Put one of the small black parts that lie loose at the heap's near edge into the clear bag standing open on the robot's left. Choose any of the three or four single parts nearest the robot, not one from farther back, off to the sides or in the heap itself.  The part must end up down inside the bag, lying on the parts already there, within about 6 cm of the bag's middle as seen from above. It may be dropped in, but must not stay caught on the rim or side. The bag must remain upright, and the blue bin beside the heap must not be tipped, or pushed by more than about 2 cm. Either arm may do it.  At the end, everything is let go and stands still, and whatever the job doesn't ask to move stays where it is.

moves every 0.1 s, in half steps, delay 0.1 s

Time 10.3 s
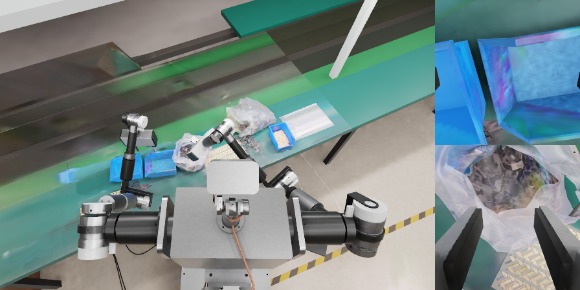C559 R468777405464587533560495580030e557767348 L403797414501600503600499499082e395781345

hold
hold
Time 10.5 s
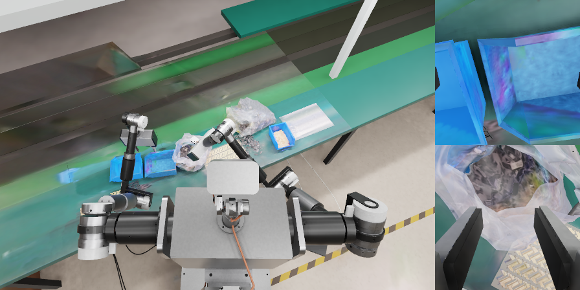C559 R469777405464587533560495580030e557767348 L403797414501600503600499499082e395781345

hold
hold
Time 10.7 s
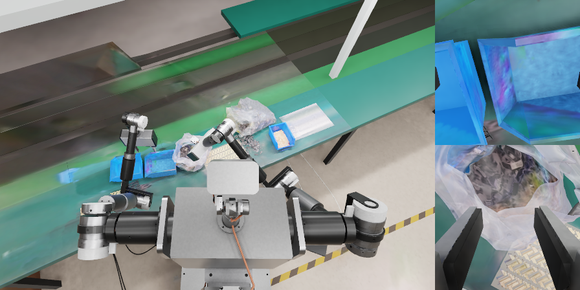C559 R469777405464587533560495580030e557767348 L403797414501600503600499499082e395781345

hold
hold
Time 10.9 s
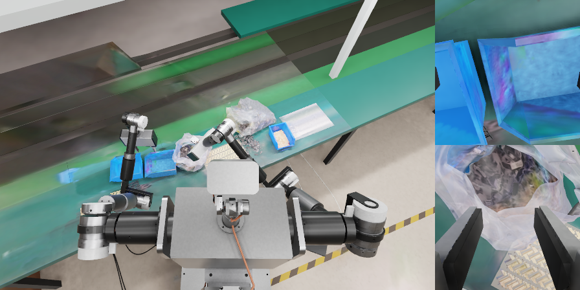C559 R469777405464587533560495580030e557767348 L403797414501600503600499499082e395781345

hold
hold
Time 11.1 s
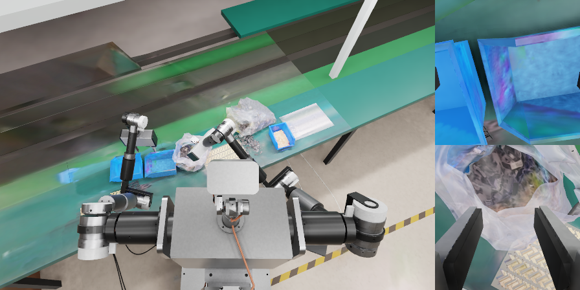C559 R469777405464587533560495580030e557767348 L403797414501600503600499499082e395781345

hold
hold
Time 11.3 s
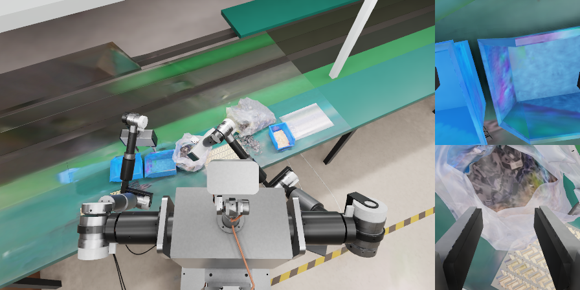C559 R469777405464587533560495580030e557767348 L403797414501600503600499499082e395781345

hold
hold
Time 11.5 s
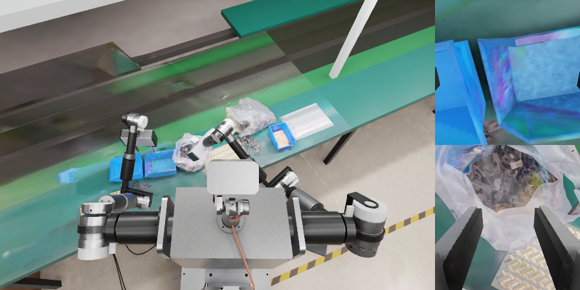C559 R469777405464587533560495580030e557767348 L403797414501600503600499499082e395781345

done
